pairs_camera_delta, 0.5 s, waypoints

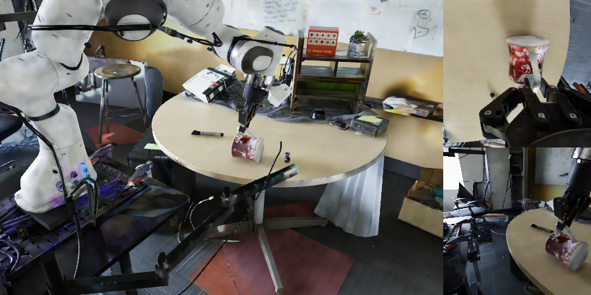R 78 -71 1201, -23 80 55, -45 41 -79, 25. Camera 656, 0 -87 -49

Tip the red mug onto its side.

position x=+15 y=+8 z=+9 rotation rx=+13.7 ry=-11.1 rz=+20.5 grip=+1
